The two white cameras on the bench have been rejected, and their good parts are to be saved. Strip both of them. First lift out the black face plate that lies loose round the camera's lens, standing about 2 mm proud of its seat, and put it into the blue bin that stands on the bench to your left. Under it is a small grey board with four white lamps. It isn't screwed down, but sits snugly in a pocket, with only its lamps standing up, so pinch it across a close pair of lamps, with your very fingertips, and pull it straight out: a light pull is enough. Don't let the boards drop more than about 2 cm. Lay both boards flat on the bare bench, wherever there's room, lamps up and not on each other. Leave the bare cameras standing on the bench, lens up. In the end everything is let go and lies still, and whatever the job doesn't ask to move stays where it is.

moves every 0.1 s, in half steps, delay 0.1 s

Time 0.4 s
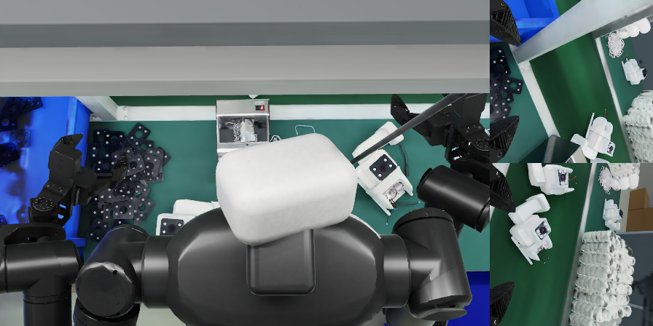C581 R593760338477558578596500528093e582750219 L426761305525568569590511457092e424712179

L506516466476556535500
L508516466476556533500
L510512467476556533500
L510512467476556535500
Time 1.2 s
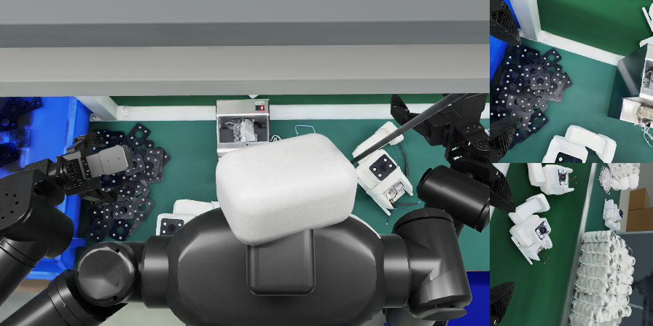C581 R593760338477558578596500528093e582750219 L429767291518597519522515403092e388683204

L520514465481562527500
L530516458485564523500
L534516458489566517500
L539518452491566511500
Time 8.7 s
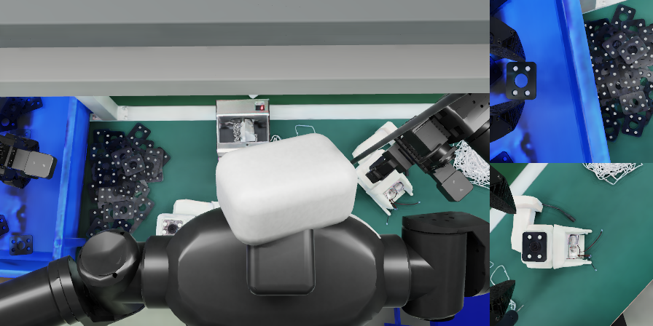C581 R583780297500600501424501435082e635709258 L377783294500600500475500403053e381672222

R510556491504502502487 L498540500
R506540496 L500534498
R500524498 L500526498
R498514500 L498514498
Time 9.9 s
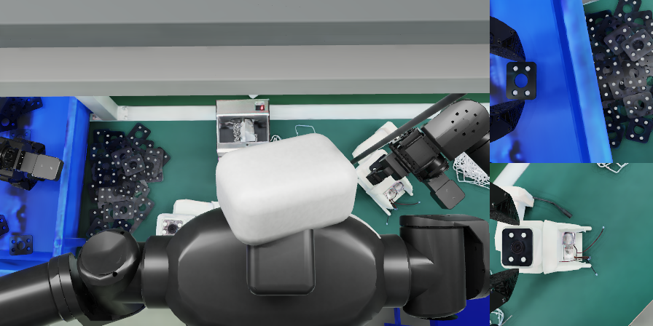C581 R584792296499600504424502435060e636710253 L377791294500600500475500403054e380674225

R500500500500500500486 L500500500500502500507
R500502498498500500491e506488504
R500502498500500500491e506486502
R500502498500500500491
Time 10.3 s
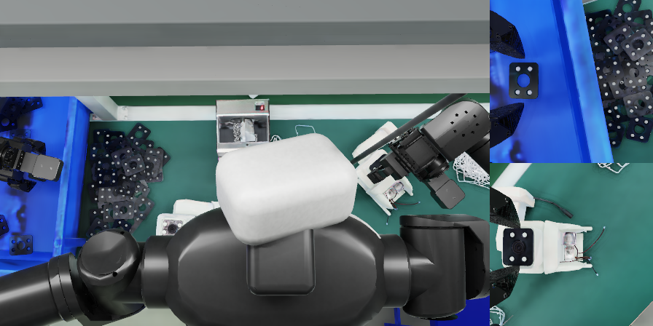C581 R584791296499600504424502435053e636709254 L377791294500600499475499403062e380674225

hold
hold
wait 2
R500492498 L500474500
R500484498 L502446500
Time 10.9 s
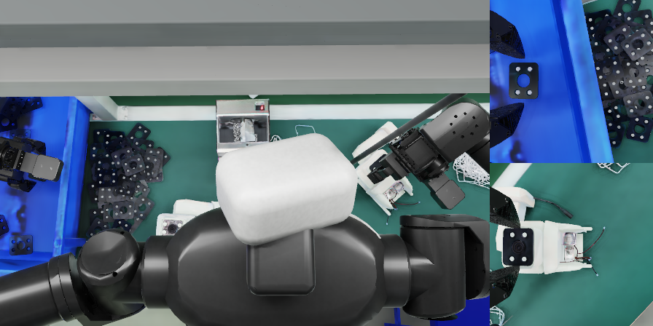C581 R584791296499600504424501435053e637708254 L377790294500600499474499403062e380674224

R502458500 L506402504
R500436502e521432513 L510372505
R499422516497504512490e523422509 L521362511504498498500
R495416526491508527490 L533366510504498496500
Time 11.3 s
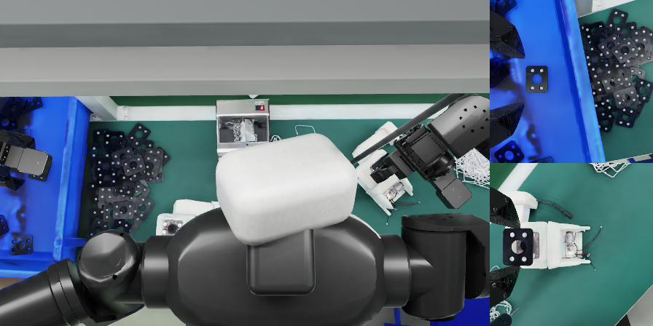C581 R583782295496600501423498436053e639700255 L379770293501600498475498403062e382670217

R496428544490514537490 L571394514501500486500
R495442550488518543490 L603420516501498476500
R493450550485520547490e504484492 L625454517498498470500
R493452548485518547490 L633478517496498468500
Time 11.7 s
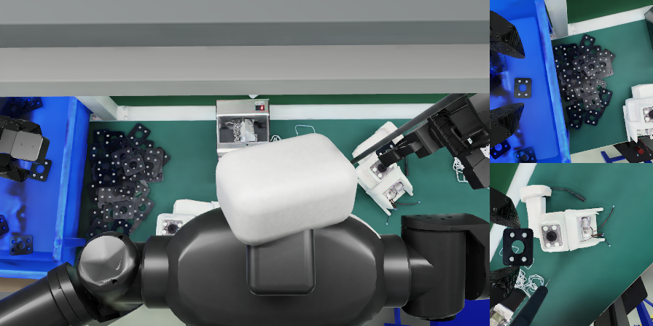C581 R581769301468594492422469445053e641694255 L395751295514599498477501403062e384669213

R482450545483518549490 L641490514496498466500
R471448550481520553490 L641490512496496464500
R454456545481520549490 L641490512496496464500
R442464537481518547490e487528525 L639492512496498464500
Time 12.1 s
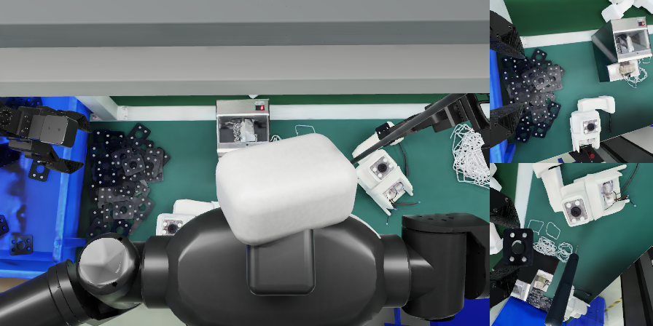C581 R576759310436576487433437461053e640695256 L423747299539592496482504402062e382672218

R426466532483516549490 L639492516494498458500
R416470531483516547490 L639492520492496454500
R403474527481516547490 L634492525491494446500
R397476528482516545490e481538517 L632492531491494440500
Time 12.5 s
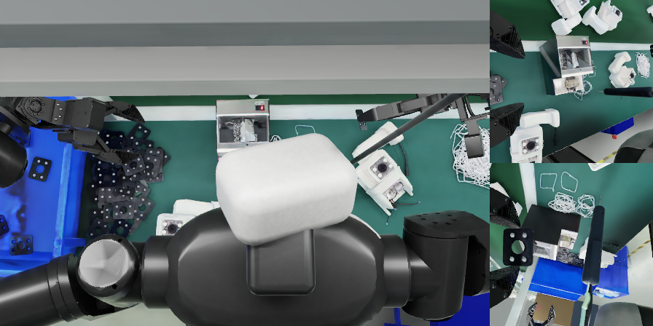C581 R559752316412547488456413478053e637703261 L452745304566575495486506401062e379677228

R397478522482516543490e483532511 L626498535491492438500
R399482516480514541490 L626500535489492437500
R409486515484512539490 L626506533487494445500
R419488512486510535490 L628510531489496453500
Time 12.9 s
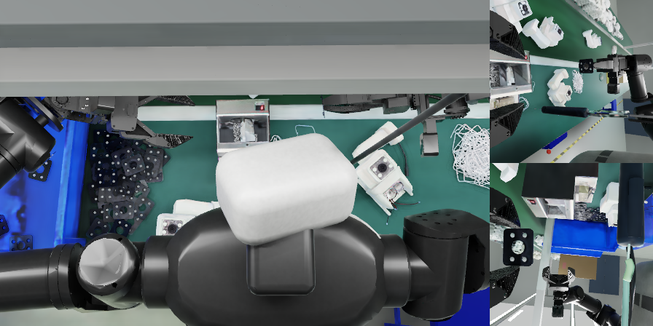C581 R538746322401516495484401493053e632712264 L479742313593538498495506400062e379684246

R444490507489506525490 L632508529492498460500
R466494502493504514490 L632514525492498466500
R486496503498504506490e500500500 L627512523492498472500
R496500500e504492502 L619514522493500478500
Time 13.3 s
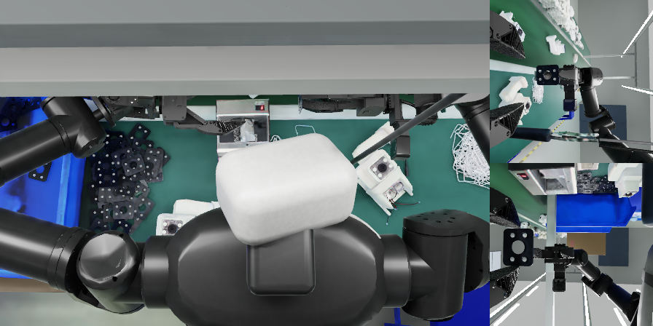C581 R528745324400501500499400500053e627720264 L505742320599510500500502400062e386696269

L585508515497500486500
L555506509497500490500
L524504505
L508502502
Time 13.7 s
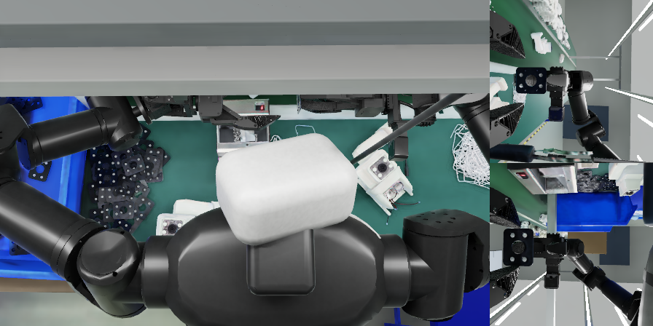C581 R528745324400500500500400500053e628719264 L521744323600501500500500400062e395704281

hold
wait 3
L516502501502500500500
L532504502
L538502498
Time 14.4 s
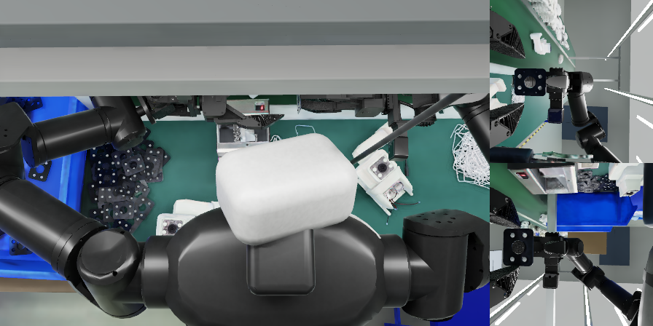C581 R528745324400500500500400500053e628719264 L523744324600500500500500400062e396705282

L532502498
L524502497
L518502497
L510502497
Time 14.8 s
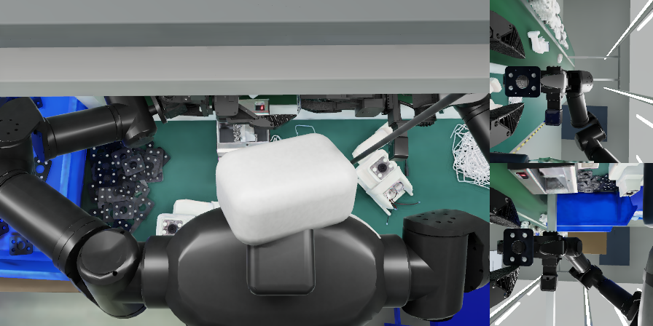C581 R528745324400500500500400500053e628719264 L529744324600500500500501400062e399707285

L504502498
hold
hold
L500500500502500502471
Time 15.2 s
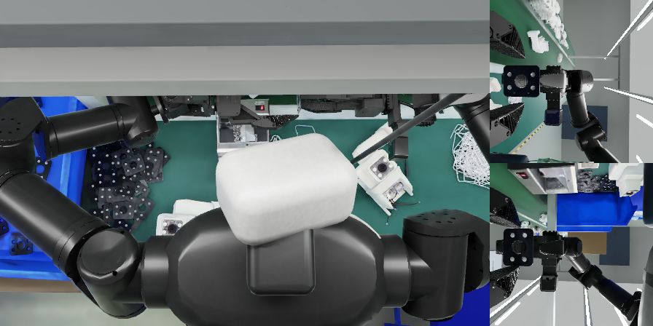C581 R528745324400500500500400500053e628719264 L529744323600500500500501400062e400707286

L500500500502500502471
L500498500500502500478
L500498500500500500490
L500498500500500500490
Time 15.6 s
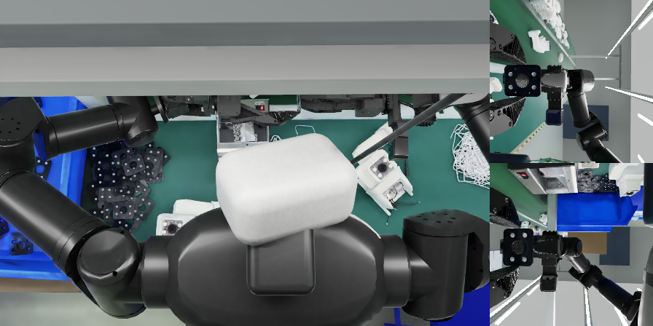C581 R528744324400500500500400500053e628719264 L529744323600501500500501400044e400707286

L500500500500500500490
hold
hold
R500500500500500500514
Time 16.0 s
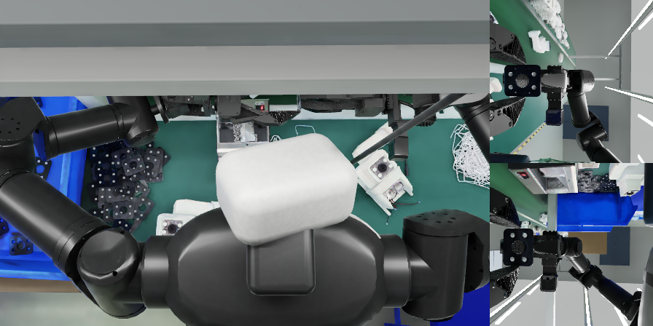C581 R528744324400500500500400500053e628719264 L530744323600501500500501400044e400707286

R500500498498500500510
R518500499500500500507
R538500500
R576508498495504488500 L470500500
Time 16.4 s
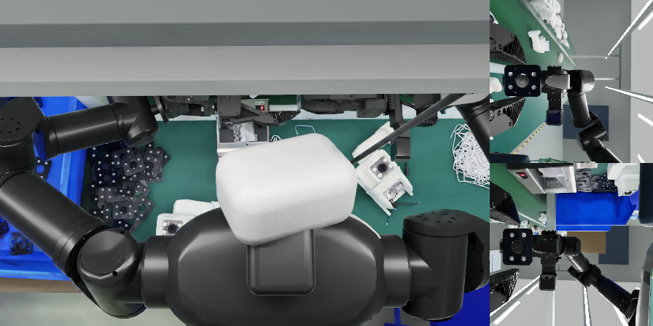C581 R530744323400500499500400500062e629717263 L530744323600501500500501400044e399706285

R602512494491510480500 L442500499
R609522486484520463500 L399502485503502526490
R601532472477526449500 L374500467507506550490
R596538461473526443500 L362484463511506561490
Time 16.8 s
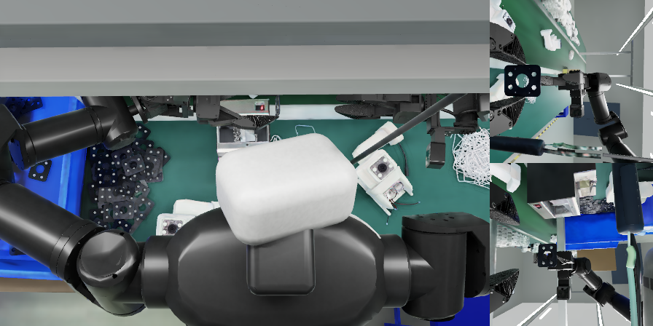C581 R550748322402520509481402509062e638701256 L515746320599514497497501400044e391700276

R594540455471524443500 L365482457512506565490
R589542451471524445500 L367480457512506565490
R584542453473524445500 L370480459513508563490
R573544450473524445500 L370484459513506557490
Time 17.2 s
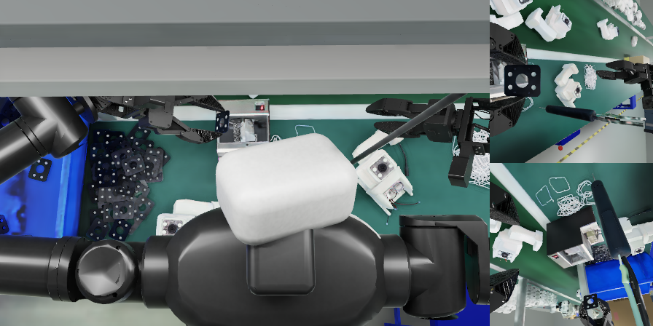C581 R569755316422559520449421533062e641664249 L486746311581559493489503401044e379684252

R562542453473526445500 L370488459511506551490
R545544449473526445500 L370496459508504546490
R535546448473526447500 L370500459508504540490
R523548443473526449500 L369506455506502532490
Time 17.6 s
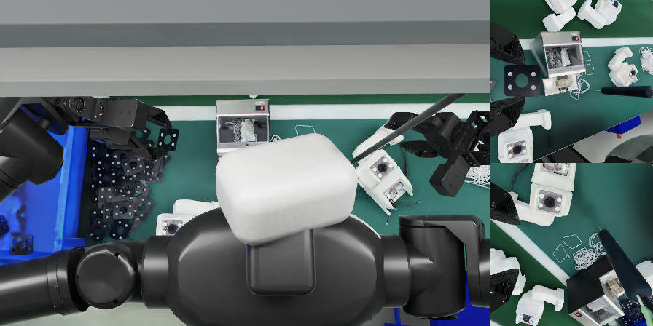C581 R583765308458589519432455558062e635644248 L458745301553585494482504402044e379682233

R517548445473524449500 L369510455506502528490
R504558456478518459500 L365512453504500528490
R494568470482514471500 L363512455503500526490
R489554481489508487500 L363512455503500526490
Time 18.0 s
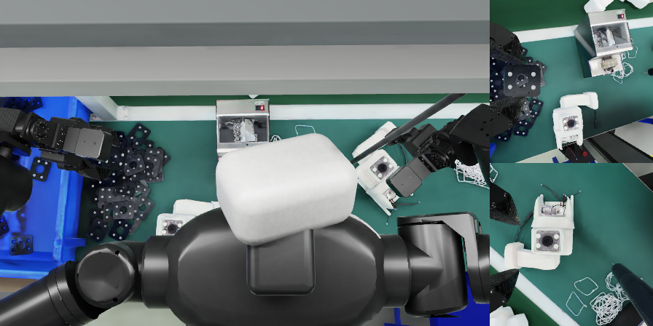C581 R589777300494600507434491574062e635647254 L431747292534594496478504403044e384682212

R485536489494502496500 L361512453503498526490
R496516498 L363512453503500526490
R498506500 L361514453502500528490
L369530455501500526490e524472467
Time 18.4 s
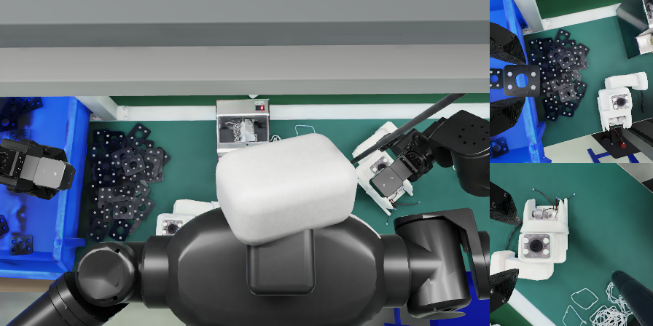C581 R588783298498600503435496576062e639659258 L403749283515599498475502403044e391680199

L378544459501500522490e519474475
L406574465499498514490
L437602477500498508490
L467614484
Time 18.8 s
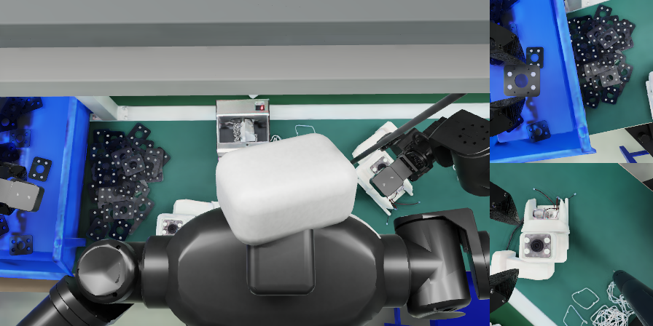C581 R588783298499600503435496576062e639659258 L380761277500600501475501403044e393678195

L481612489
L492582494
L496554494
L498526498
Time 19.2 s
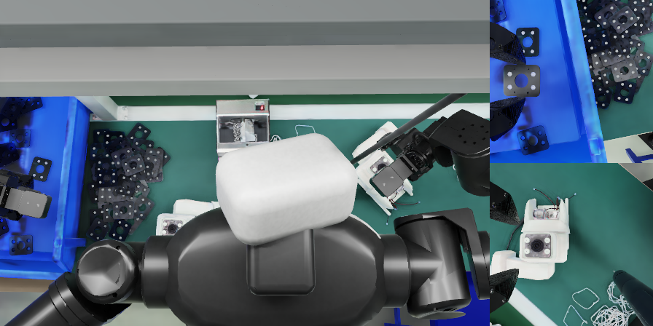C581 R588783298499600503435496576062e639659258 L377779275500600500475500403044e391681199

L498508498
hold
hold
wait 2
R500512498500500496468 L500514502
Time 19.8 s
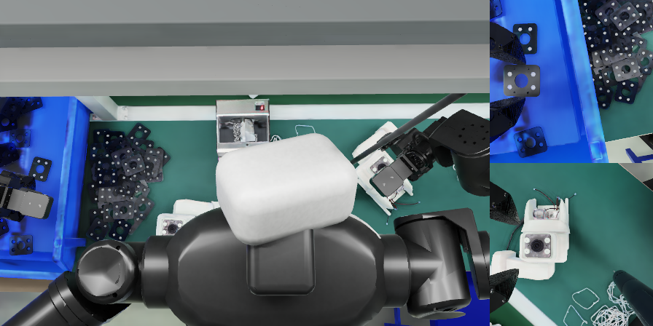C581 R588783298499600503435497576062e639660258 L376782275500600500475499403044e390681200

R500524498500500494468 L500526502
R494532496500500496475 L502536498
R498534498500500496491 L500540498
R498526498 L502534496
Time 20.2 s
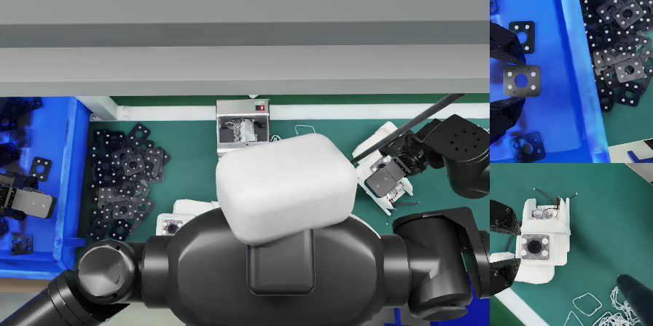C581 R588788298503600503435499576032e641667258 L376787276499600500475500403044e389682201

R498520500 L502526496
R500512502 L500514498
R500508500 L500506498
R500504500
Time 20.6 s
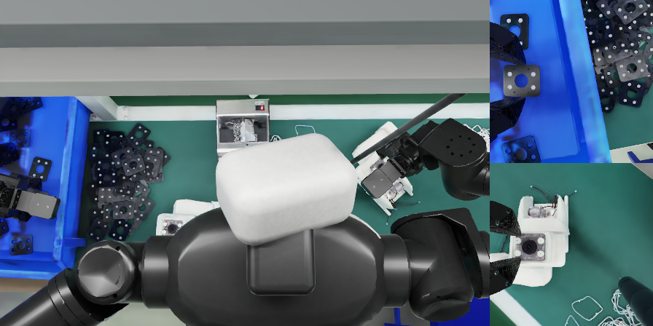C581 R588791298503600503435500576031e642673257 L376791275500600500475500403044e388683203

hold
hold
hold
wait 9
R502502502500502500490 L500500500500500500517
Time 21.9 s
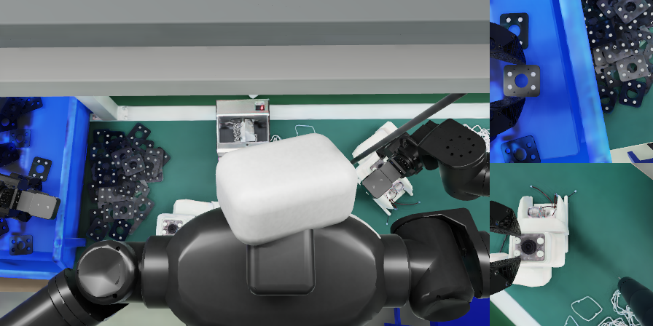C581 R588791298503600503435500576031e642674257 L376791275500600500475500403044e388683203

R502502502500502500490 L500500500500500500517
R502504502500500500492 L500500500500500500513
R502504502500500500494 L500500500500500500505
R502504502500502500494
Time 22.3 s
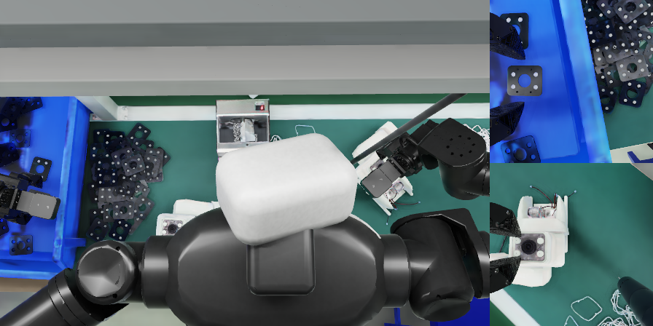C581 R588791298503600502435500576028e642674257 L376791275500600500475500403059e388683203

R502504502502502500494
R502504502502500500504
R502504500
R502504502
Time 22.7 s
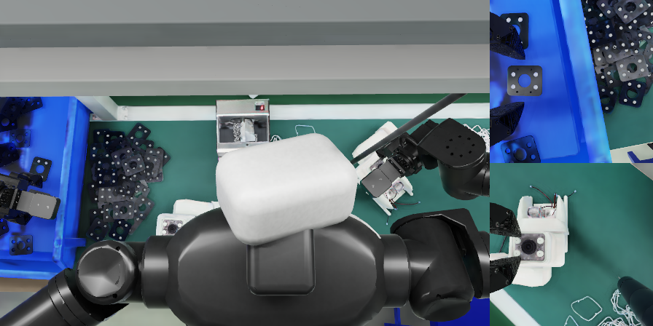C581 R587791298503600502435500576027e642675257 L376791275500600500475500403059e388683203

R502502502
R502502502
R502504502
hold
R502504502
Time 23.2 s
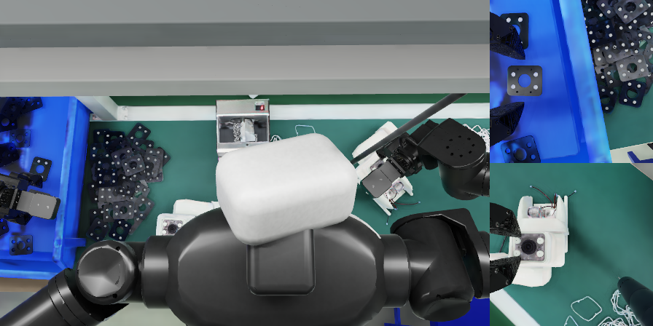C581 R587791298503600503435500576027e642674257 L376791275500600500475500403059e388683203

R502502502
R502496502 L502472500500508500500
R502490500 L504442500500516500500
R502464500 L506398504500526500500
R500444500 L506370504500534502500
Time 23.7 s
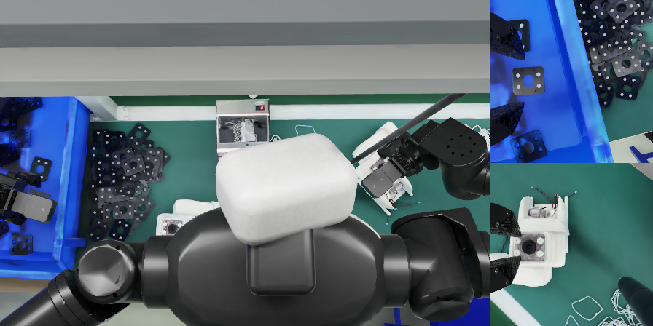C581 R588790298503600502435500576027e641670257 L377783274500600499467499406059e389681201

R548452501 L517364515502548502500
R592470497500500500500 L531372520502556502500
R636488495498504496500 L554416533504564502500
R644502494498502498500 L572456540504570502500
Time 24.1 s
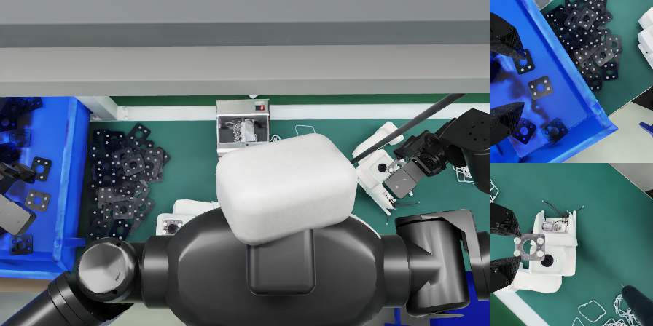C581 R598782296501600502434499575027e637652257 L383758277500600499436499423059e389676202

R638526489 L588488543500572502500
R630544489498502498500 L593502547500572502500
R579578488 L597508545500574500500
R542602494 L597506545500574498500
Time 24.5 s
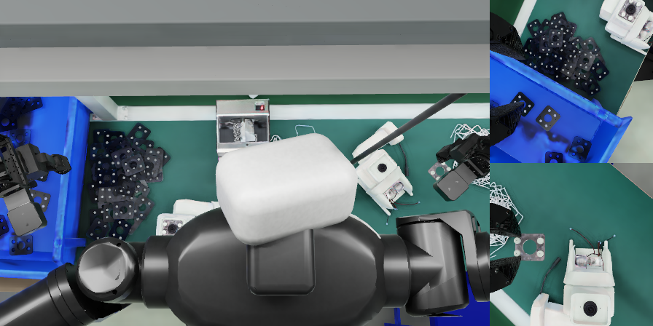C581 R623788295501600501434500575027e636649254 L400756285499600500407499464059e383676214

R504614492 L594510535500574500500
R502612498 L593514525502574500500
R498586498 L590522505502572498500
R498562500 L588526489500572498500
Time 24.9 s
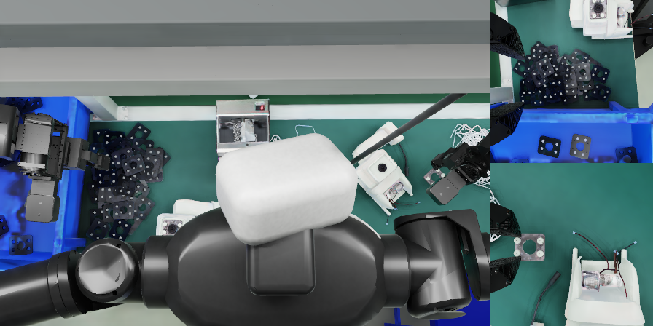C581 R626810294501600500434501575027e642670253 L419759291499600501401499515059e379679233

R500536504 L582532469500574500500
R498522502 L582536457502574498500
R500508504 L579536450500574498500
L577536448500574498500
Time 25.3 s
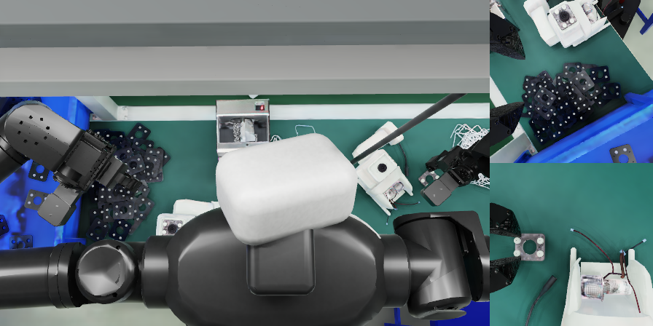C581 R626817294501600500435501576027e643680250 L435766286501600502422499562059e379682248

L579538448502574498500
L579540444500574498500
L579540438498574498500
L575542434500574498500
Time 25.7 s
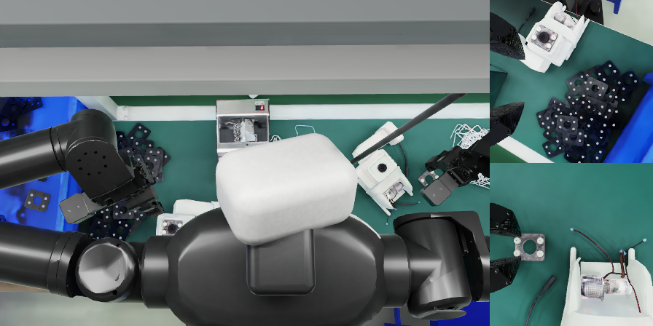C581 R626817294501600500435501576027e643681250 L450774277503600503463498593059e383685266

L556540423498562500500
L537538412496550500500e561538583
L520528431496532500500e543522554
L505516452496520500500
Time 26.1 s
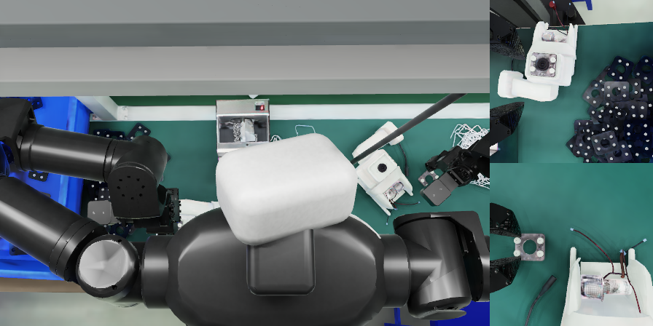C581 R626817294501600500435501576027e643681250 L461782264505600502501498600059e394693284

L501506478498510500500
L499500490
hold
hold
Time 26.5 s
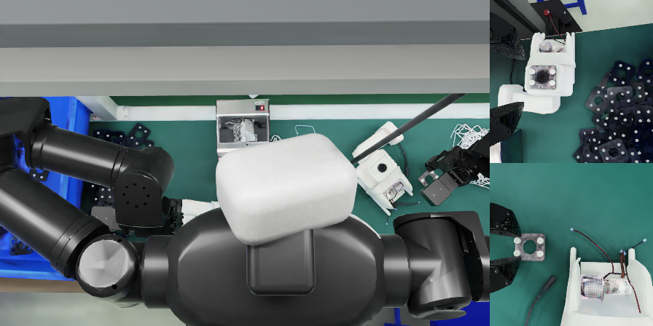C581 R626817294501600500434501576027e643681250 L462783260505600501508499600059e397695287

hold
R500500500500502500523 L498512496500500500471
R500500500500502500523 L498524492500500500471
R500476498498500500519 L495530486498500502477
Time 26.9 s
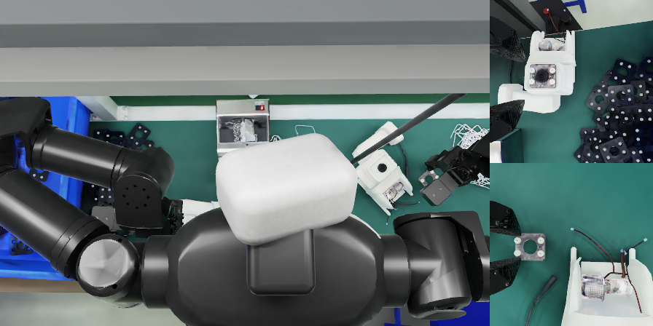C581 R626817295501600500435501576036e643679250 L462784260505600502508498600046e397696287

R500452498498500500508 L495530488498500502492e508512506
R502416502 L498526494e508504508
R502394498 L498518496
R506388500 L500512498
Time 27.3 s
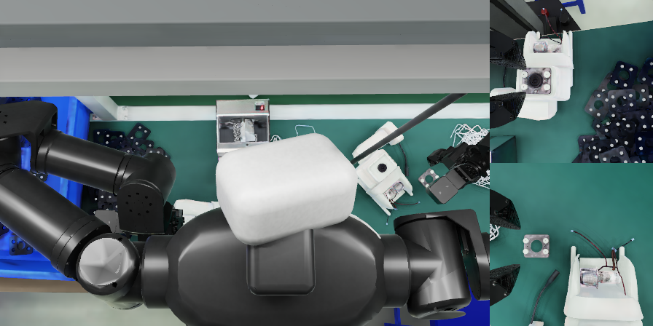C581 R625805294501600499435501576050e641666254 L461790259505600501508499600031e397698287

R504394498 L500510498
R502422498 L500506500
R502450500 Le505490510
R500478498 Le505490510
